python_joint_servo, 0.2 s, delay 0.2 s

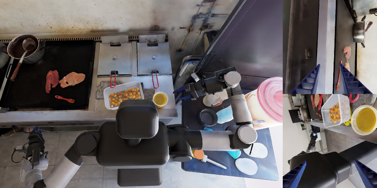R joints 9 -93 -27 -98 -156 92 -75, 251 -256 464, -1 87 -49, -10 -49 -87, 102. L joints 73 50 28 -100 32 -19 -34, 110 670 238, 75 45 -48, 51 6 86, 44. Camera -39 -37 1279, 35 -1 -94, -3 -100 0
right.servo_j([0.157, -1.632, -0.480, -1.713, -2.724, 1.611, -1.303])
right.gripper.move(0.102)
left.servo_j([1.282, 0.878, 0.495, -1.747, 0.560, -0.327, -0.595])
left.gripper.move(0.044)

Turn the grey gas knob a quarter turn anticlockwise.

right.gripper.move(0.103)
left.servo_j([1.036, 0.812, 0.253, -1.559, 0.826, -0.543, -0.418])
left.gripper.move(0.045)
